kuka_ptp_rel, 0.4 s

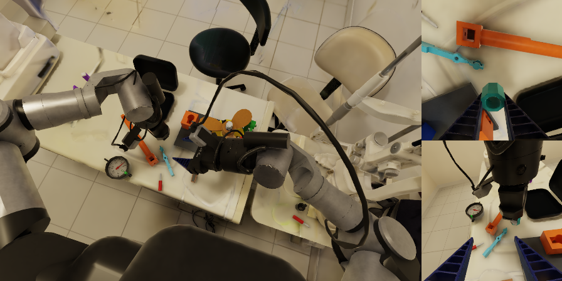R joints -58 -40 52 -109 -91 42 -111, 314 144 177, -3 91 -42, 98 -5 -18, 67. L joints -68 73 -69 -102 85 73 -113, 376 262 55, -2 1 -100, 42 91 0, 33. Camera 163 0 786, 32 10 -94, 31 -95 0

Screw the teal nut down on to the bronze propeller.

R: PTP_REL {A1 19.19, A2 -15.89, A3 -5.49, A4 -20.20, A5 32.15, A6 -9.29, A7 17.55}
L: PTP_REL {A1 -9.17, A2 -8.80, A3 6.48, A4 2.01, A5 2.97, A6 13.22, A7 -11.16}
L: GRIP(0.0)
